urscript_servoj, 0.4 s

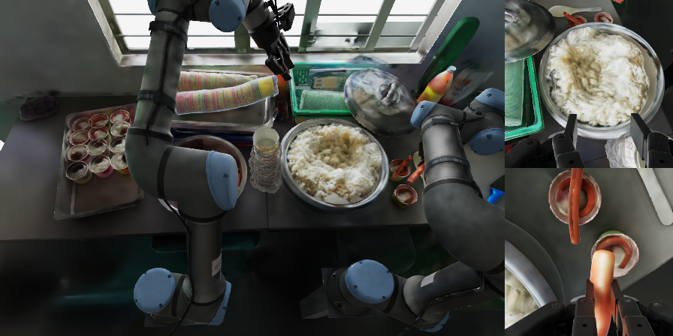R joints -115 -94 -102 -81 96 15, 382 -603 215, -7 14 -99, -66 -75 -6, 16. L joints -101 -118 -38 -120 54 95, 563 -100 491, -20 -55 -81, -96 28 4, 50. Camera -130 47 1081, 51 -3 -86, -4 -100 1
servoj([-2.0092, -1.6472, -1.7837, -1.4072, 1.6714, 0.2601]) # right
rq_move(209) # right
servoj([-1.7651, -2.0528, -0.6579, -2.1006, 0.9501, 1.6608]) # left
rq_move(109) # left

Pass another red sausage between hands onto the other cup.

servoj([-2.0494, -1.7050, -1.8536, -1.2716, 1.6227, 0.2736]) # right
rq_move(254) # right
servoj([-1.7683, -2.0803, -0.5978, -2.1398, 0.9654, 1.7422]) # left
rq_move(110) # left
